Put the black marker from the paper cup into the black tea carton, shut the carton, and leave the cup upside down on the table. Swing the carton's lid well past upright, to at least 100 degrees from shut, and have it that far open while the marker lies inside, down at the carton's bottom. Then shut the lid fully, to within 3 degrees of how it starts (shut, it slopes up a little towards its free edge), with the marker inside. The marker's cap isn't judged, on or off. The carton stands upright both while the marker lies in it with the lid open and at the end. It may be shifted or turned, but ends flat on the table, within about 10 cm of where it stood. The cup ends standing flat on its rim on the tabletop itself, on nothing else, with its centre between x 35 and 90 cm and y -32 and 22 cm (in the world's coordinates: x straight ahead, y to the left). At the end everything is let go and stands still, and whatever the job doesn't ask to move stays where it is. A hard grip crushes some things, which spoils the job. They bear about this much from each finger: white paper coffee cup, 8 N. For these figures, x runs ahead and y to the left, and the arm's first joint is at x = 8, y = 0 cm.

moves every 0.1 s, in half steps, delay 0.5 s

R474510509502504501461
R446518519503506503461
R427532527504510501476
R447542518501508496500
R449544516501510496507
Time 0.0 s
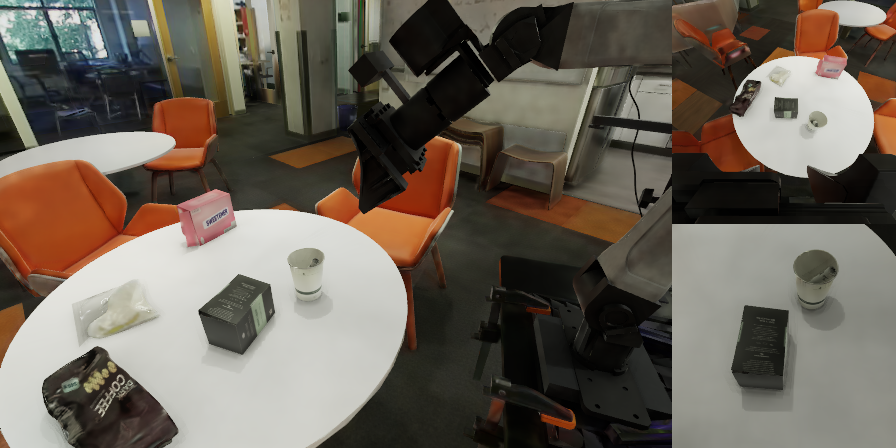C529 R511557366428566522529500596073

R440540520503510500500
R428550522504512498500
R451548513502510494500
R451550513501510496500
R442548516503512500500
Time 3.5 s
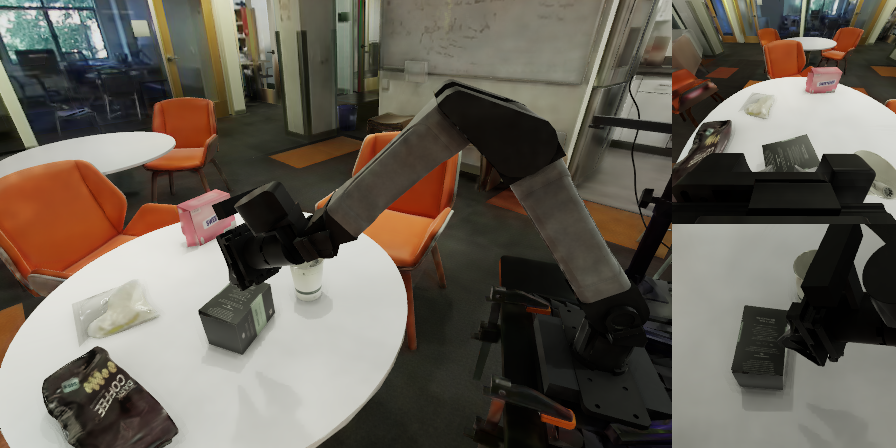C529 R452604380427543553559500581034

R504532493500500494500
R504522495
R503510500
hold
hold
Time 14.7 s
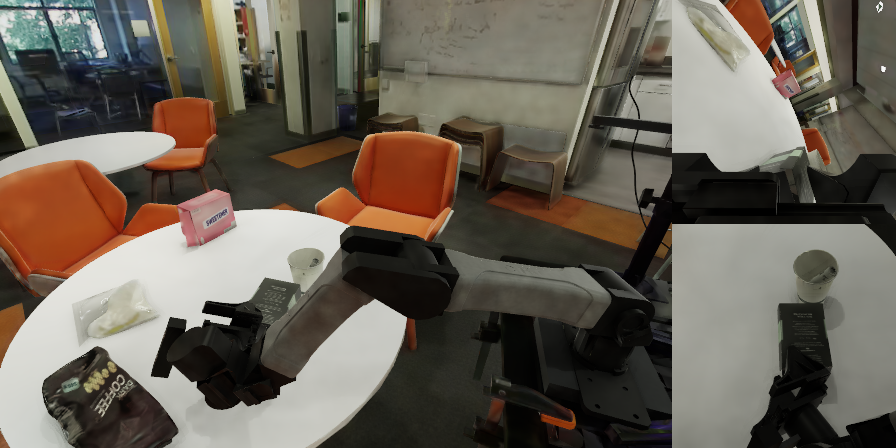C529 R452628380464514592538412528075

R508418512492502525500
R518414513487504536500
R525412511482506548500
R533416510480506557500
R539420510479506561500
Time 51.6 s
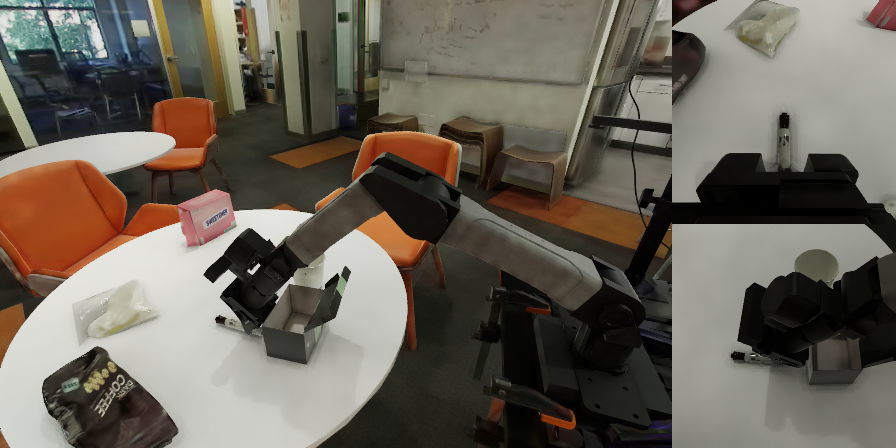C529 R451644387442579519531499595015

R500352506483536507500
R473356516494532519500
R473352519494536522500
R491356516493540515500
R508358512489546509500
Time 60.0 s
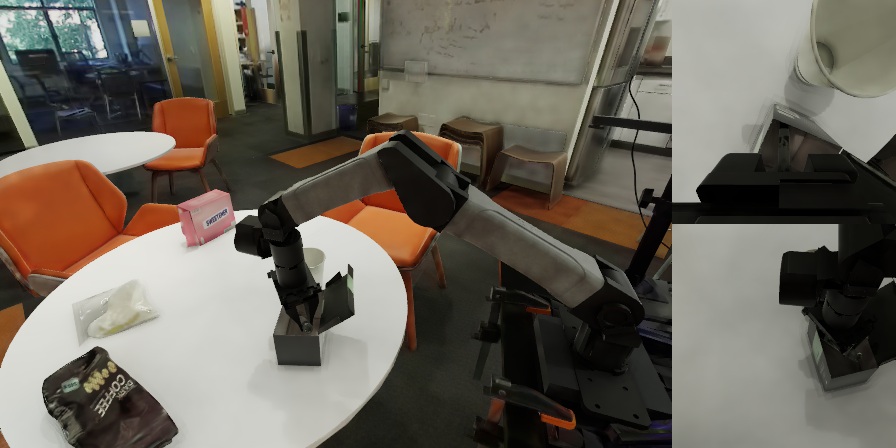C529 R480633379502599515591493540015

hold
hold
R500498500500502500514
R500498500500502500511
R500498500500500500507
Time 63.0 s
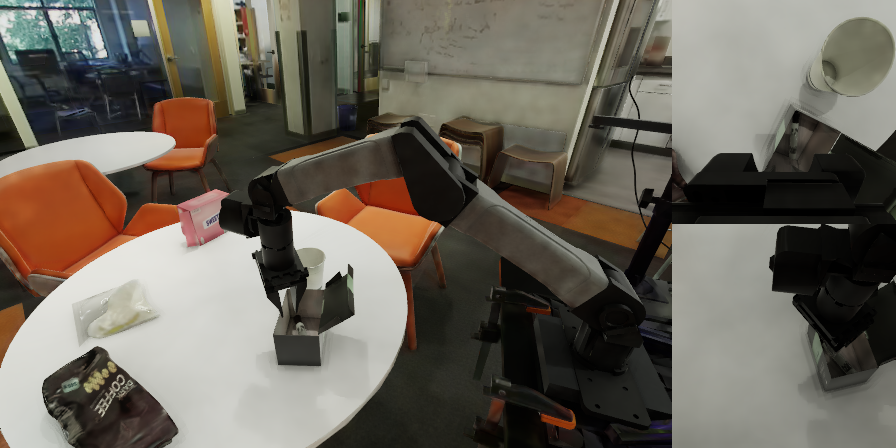C529 R474621376492598518591500542025

hold
R502506501
R502506501
R502506501
R503506500
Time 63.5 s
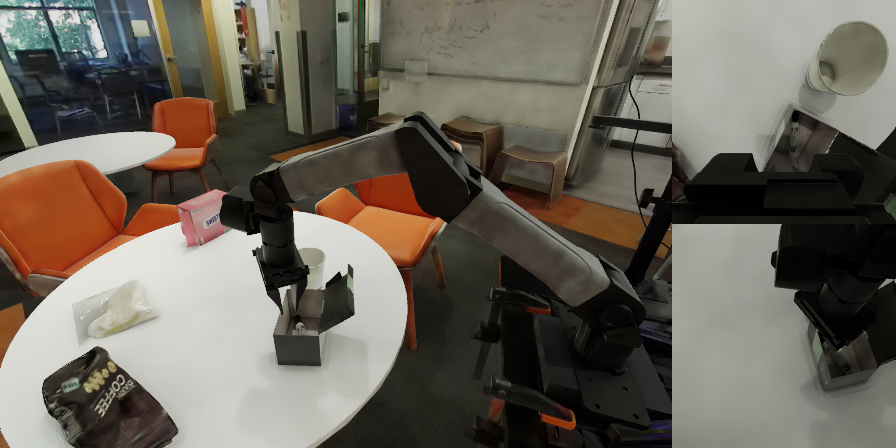C529 R473619376491598518591501541025

R502504501
R502504501
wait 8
R514484512500504500495
R527466526502508501495
R540448537502512504491
R545430549502516507492
R545420549501510511495
R551426539498502511495
R556436527495496512495
R558444521492490509500
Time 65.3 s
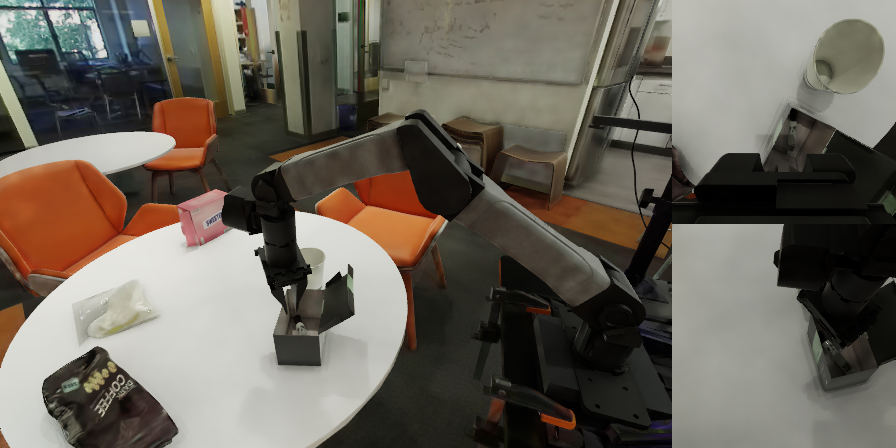C529 R476619377493598518591500540017

R565448517492486512500
R570448513491482516500
R579448510491480516500
R560456507493482515500
R560464501494478519500
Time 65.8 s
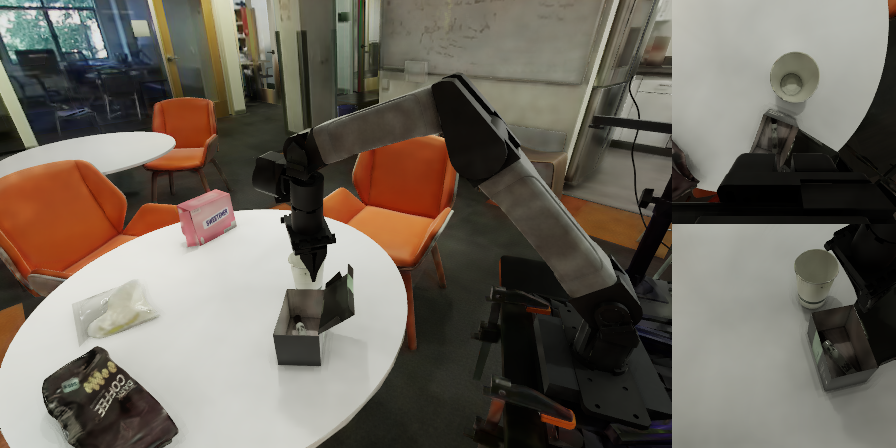C529 R486607386490598519594503535000

R566474497496472523500
R573478492494472522500
R577484490499466526500
R575494483502462531500
R561500479500466521500
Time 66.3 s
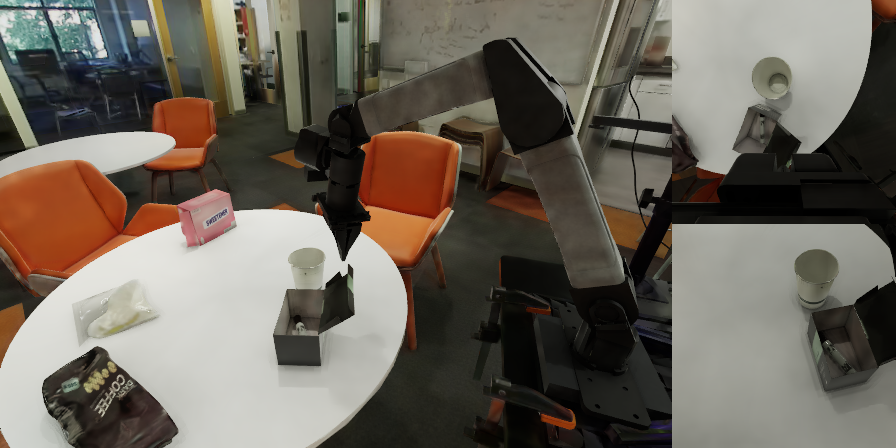C529 R501598390480597514590513541000

R558512476504464522500
R556526475509462529500
R570542465512460529500
R567550463513458527500
R542534467510466519500
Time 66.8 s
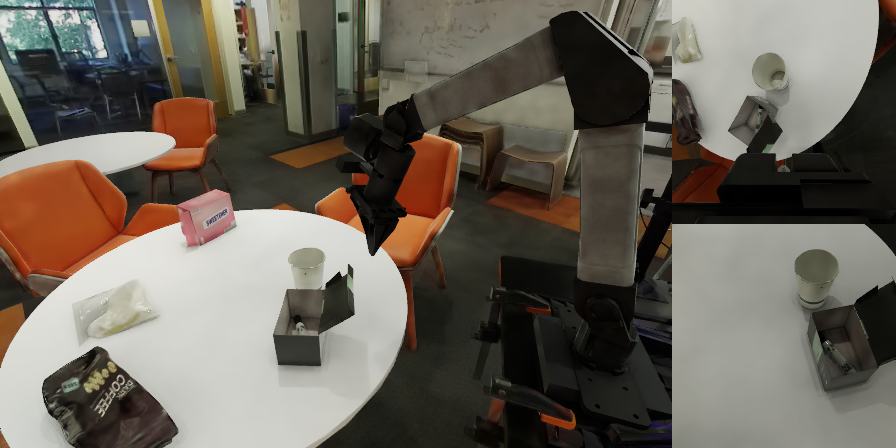C529 R515596389466593510581524553000

R534540464510466516500
R530546465516466519500
R533546465511472515500
R535554456509472511500
R527558457511472512500
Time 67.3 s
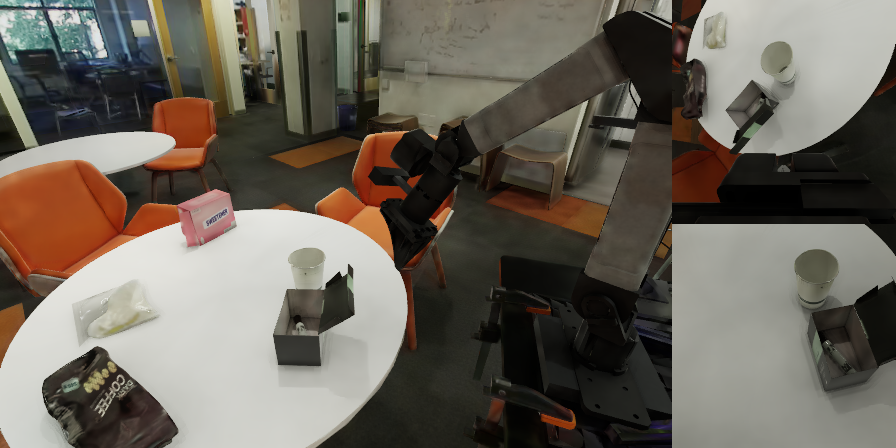C529 R528603386448585509565532569000

R530564450511472512500
R533568441506472505500
R531570434502472501500
R522554447498478499500
R523556440497476497500
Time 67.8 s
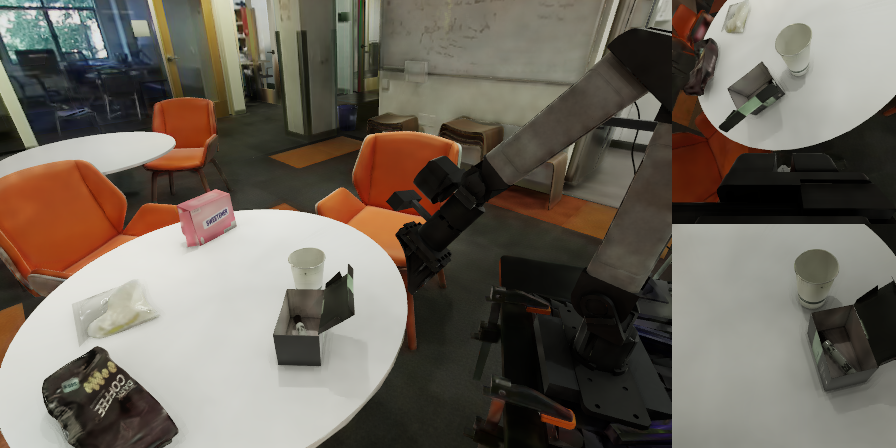C529 R534615379438578507547530583000

R520560438498474499500
R520550443497478497500
R508542454500480500500
R481532476512480510500
R471534478516478512500
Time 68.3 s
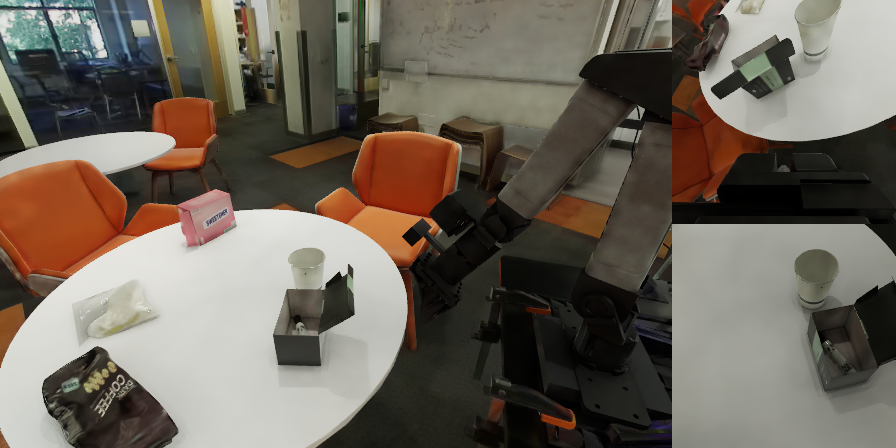C529 R538626372435576503536527590000

R481542470515478507500
R477522490516488509500
R468498515518498513500
R473488522516502512500
R471484525515504513500
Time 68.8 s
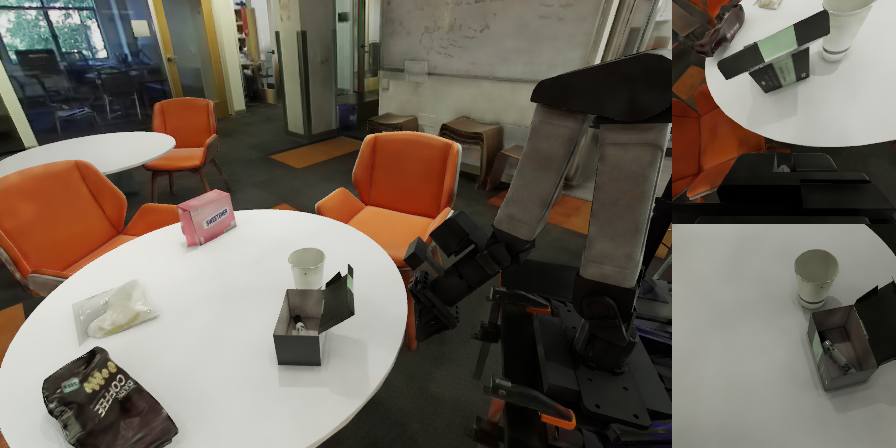C529 R535633369430572501524522595000

R466484527515506513500
R462482528515506516500
R474490517509506508500
R480494514508506507500
R478492516508504507500
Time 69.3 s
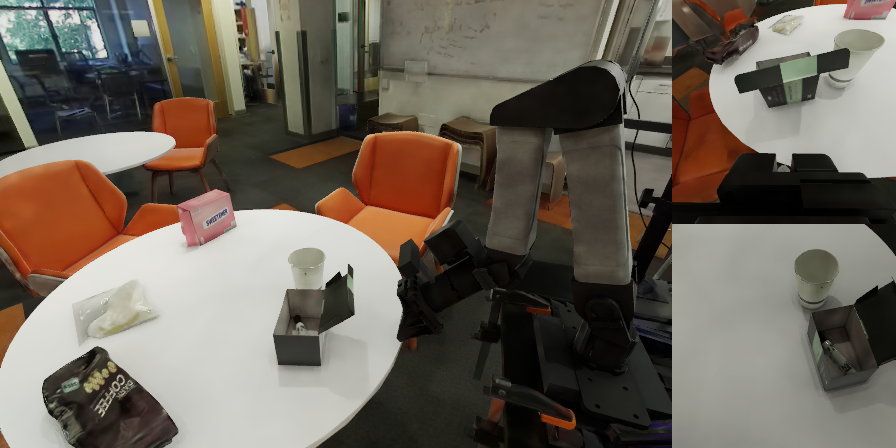C529 R527633371422562506517511598000

R477492517508504507500
R480494514508504507500
R481494510505502507500
R485498508505502504500
R483498507505502504500
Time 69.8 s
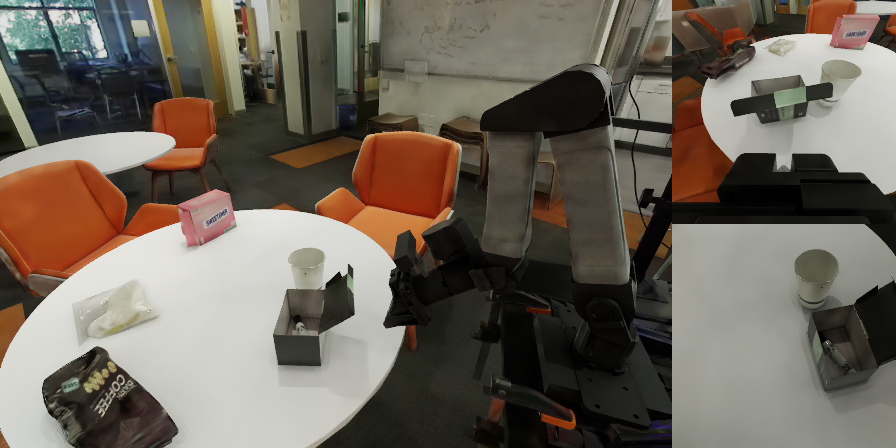C529 R521629376417553514519504598000

R483496507506502505500
R486498507503502505500
R492500503
R494502500
R496502499
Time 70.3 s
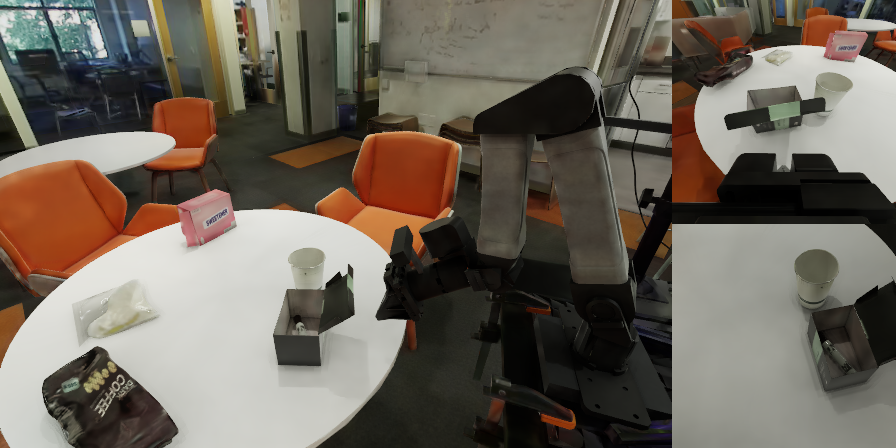C529 R517627379414548518521500598000

R496502499
R496502499
R496502499
R496502499
hold
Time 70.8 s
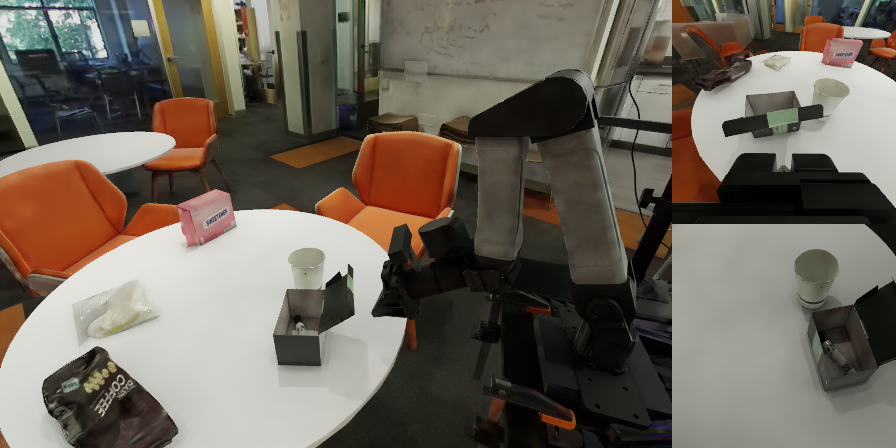C529 R516627380413546519521499598000

hold
hold
hold
R485490503
R469480505
R454468508504500501500
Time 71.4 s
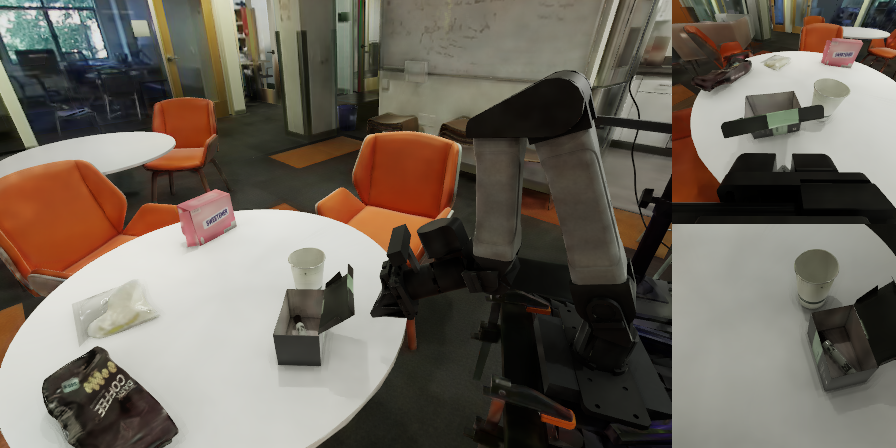C529 R515627380413546520522499598000

R441452513506502505500
R437444514506502508500
R440444514505504507500
R442444508503504505500
R441444504503504505500
R441438504505502507500
R444434507503502508500
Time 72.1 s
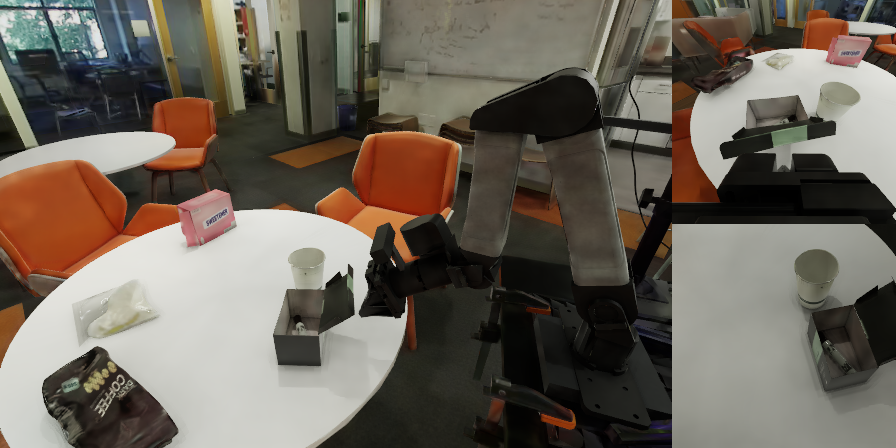C529 R508626380414548518520499598000

R442440508503504508500
R440446509503504508500
R437458509503502505500
R436472510
R445504508
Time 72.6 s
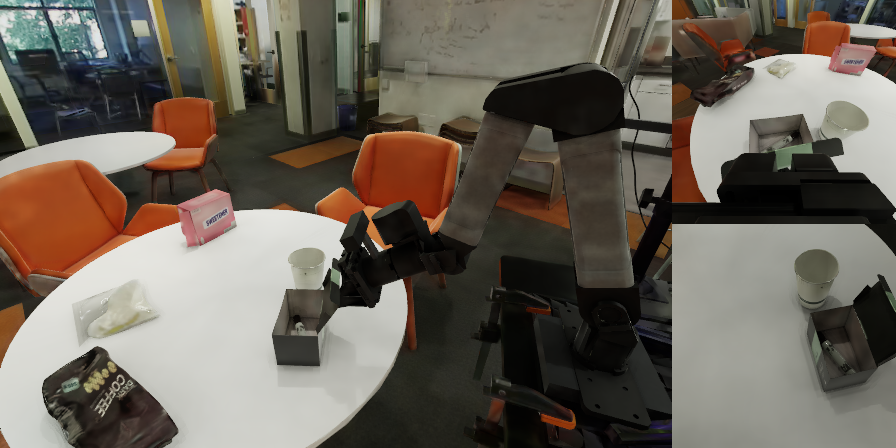C529 R496618379415549518520499598000

R461534503
R480540501
R487534502
R486522504
R486522504
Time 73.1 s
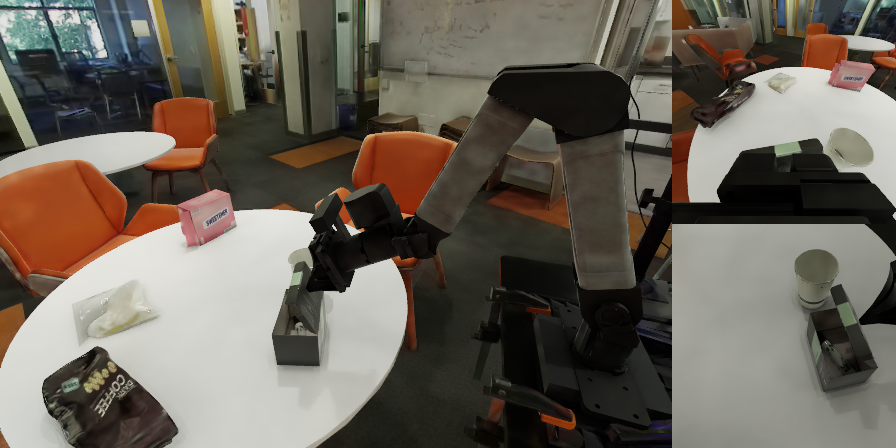C529 R483611381413544519520497598000

R490524502
R496516502
R496512502
R493510502
R493516502
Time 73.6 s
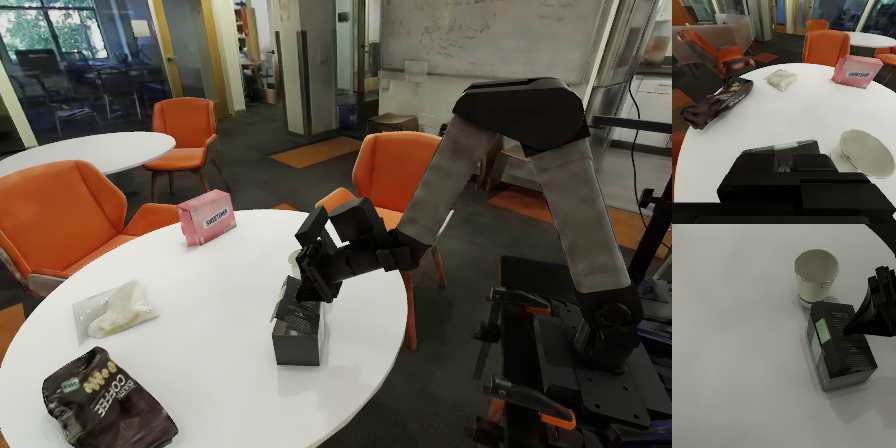C529 R479618381413546520521497598000

R497520500
R497518500
R500514500
R503514500
R506514500
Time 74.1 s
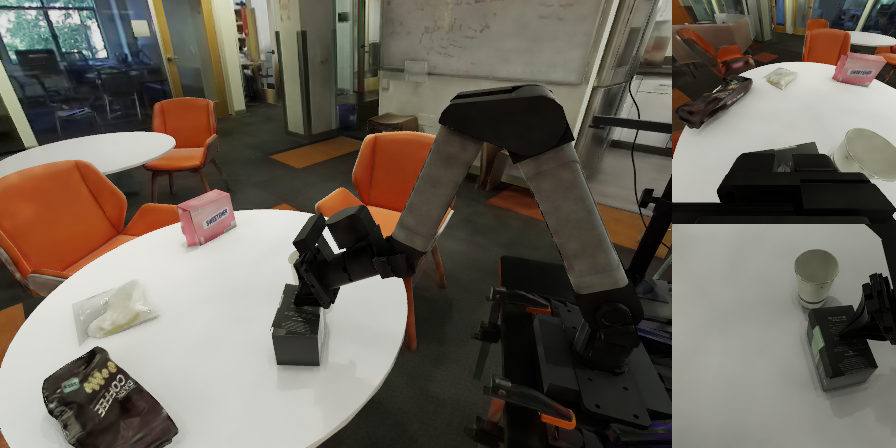C529 R477622381413546520521497598000

R506514500
R506514500
R506514500
R506512500
R506512500
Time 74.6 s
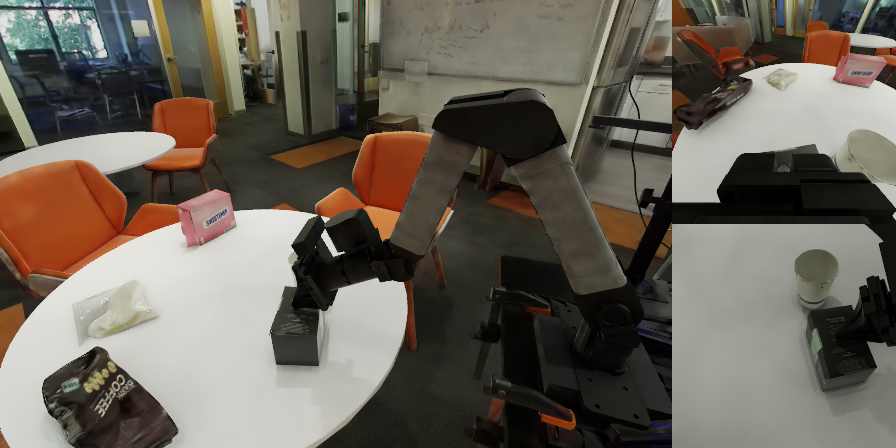C529 R476622381413544520521497598000

R506512500
R499484502502500501500
R492454503502500507500
R511448502500500503540
R530440502500502500540
R554452502500500500532
R571464503500500503510
R583484505497498500500
R564484508
R561474506502492507500
R564466503505486512500
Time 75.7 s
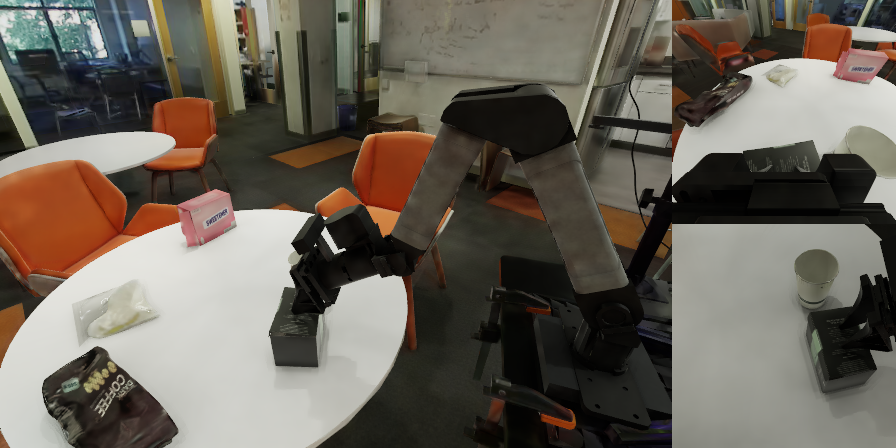C529 R479621380415548520521498598039

R560466501505486512500
R553492493502484510500
R546514484501480508500
R538520483499482504500
R530546481500482500500
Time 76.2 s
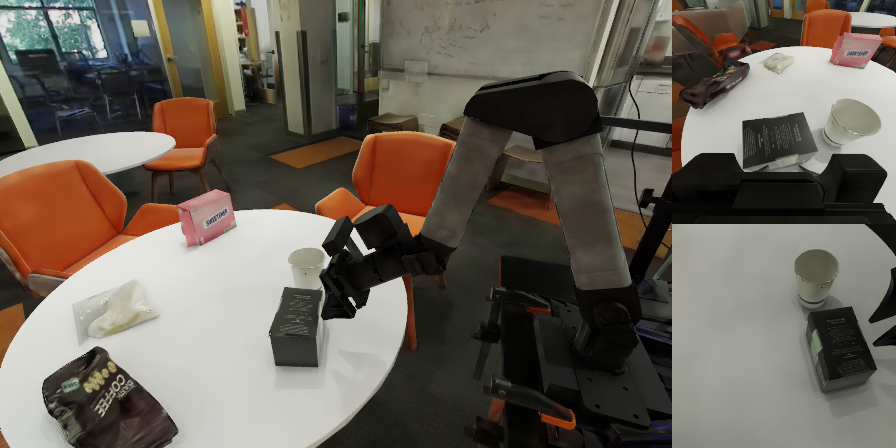C529 R494623380417553519522500597044

R513554482502482504500
R505560488502486504500
R504564493500490503500
R472530508506494511500
R443498520511494518500
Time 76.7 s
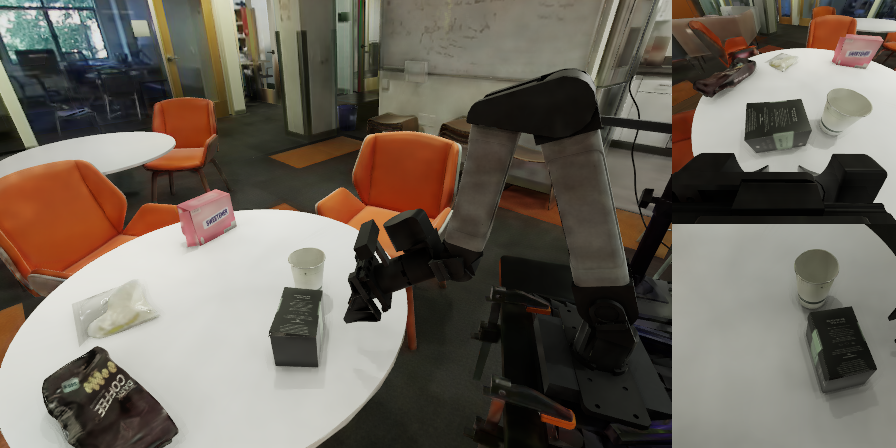C529 R503626380414549513516501599044

R424472524511494520500
R423468518511496518500
R430474511506496511500
R438482507505498507500
R441484510
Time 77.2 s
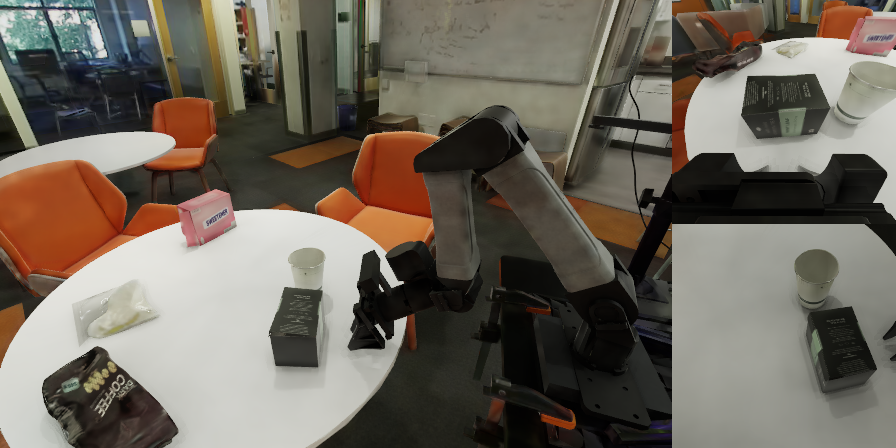C529 R504641378413549509511501599044

R441484510
R438482510
R440480511
R455480509500502506500
R461482508
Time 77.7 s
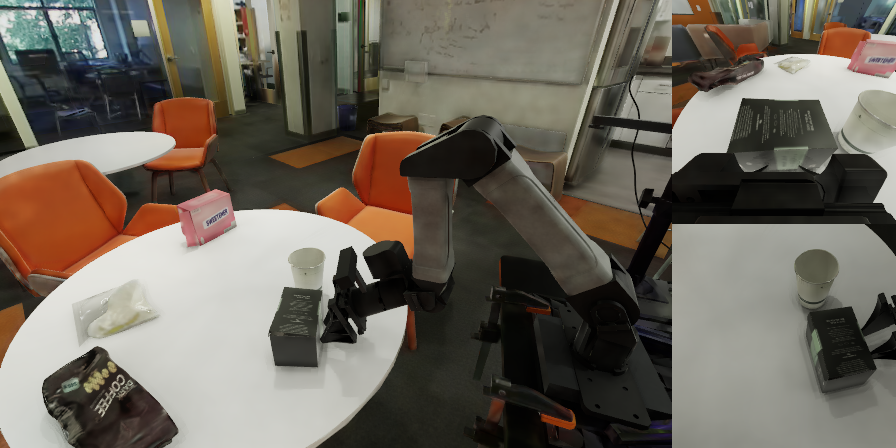C529 R490639381409542508507497600044

R464486508
R462486507
R468482504
R473484503500502503500
R476488503
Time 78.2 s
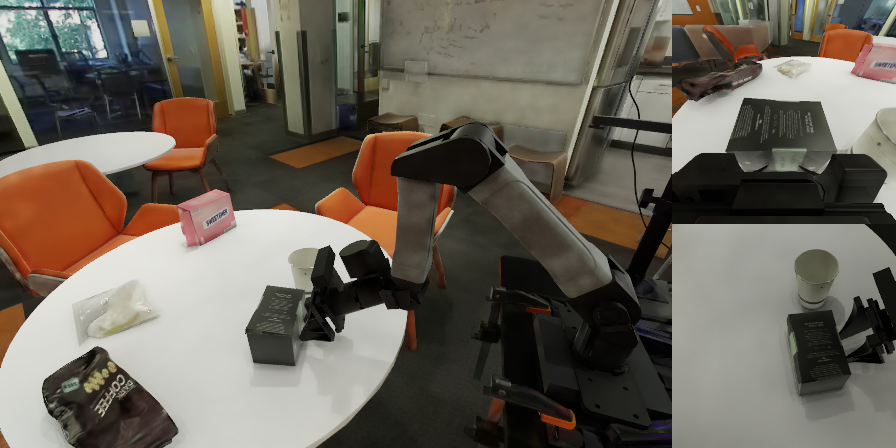C529 R480639382409541508507497600044

R475490505500502500500
R475490505
R475488505
R478486504500502503500
R485486503
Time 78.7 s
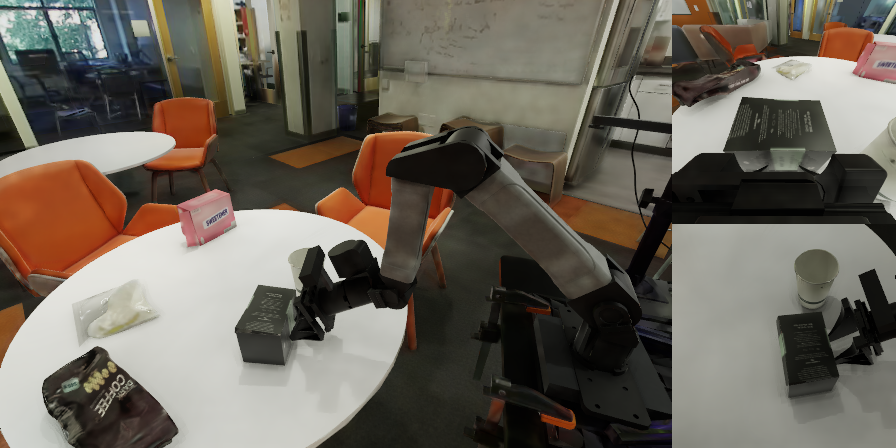C529 R475639383410542508508498600044

R487484502
R490484502
R490484502
R490484502
R490484502
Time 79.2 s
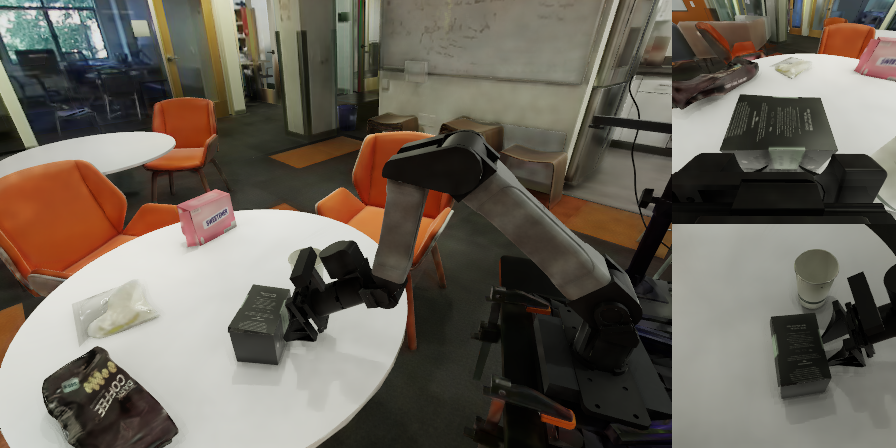C529 R472641383411544509509498600044

R490484502
R493486502
R494488500
R496488502
R496488502
R496488502
R496488502
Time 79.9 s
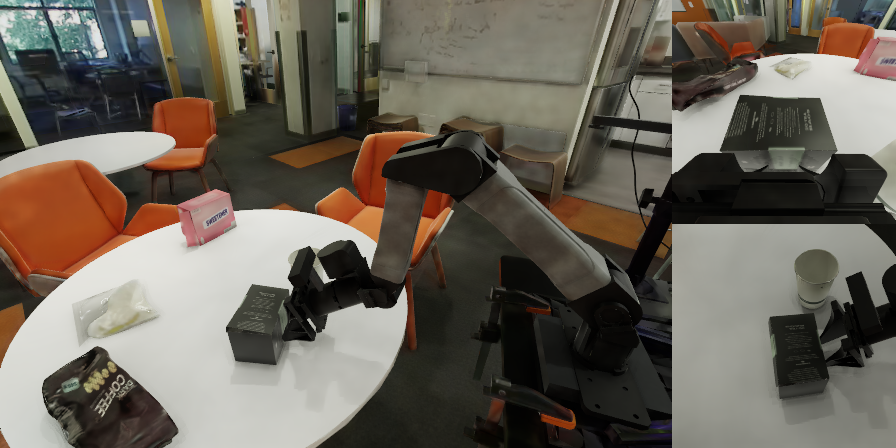C529 R471640383411544509509498600044

R496488502
R496490502
R496490502
R496490502
R496490502
R497494500
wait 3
R530496496500498503500
R559494493500494506500
R565500493
R580512493497492497522
